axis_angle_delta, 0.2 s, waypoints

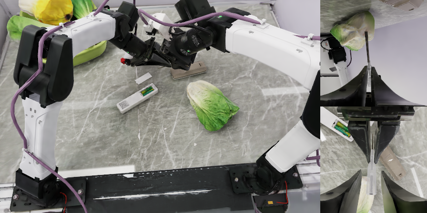R 335 -71 158, 39 48 -78, 89 -40 20, 35. L 354 -51 120, -21 -74 -64, 89 -42 20, 8. Camera -130 9 715, 48 -4 -87, -8 -100 0

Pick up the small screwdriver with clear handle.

right position: 0.3 0.2 -0.4; rotation: 0.43 0.34 -0.83 0.5; gripper: 3.4
left rotation: 0.21 0.74 0.64 0.1; gripper: 0.0
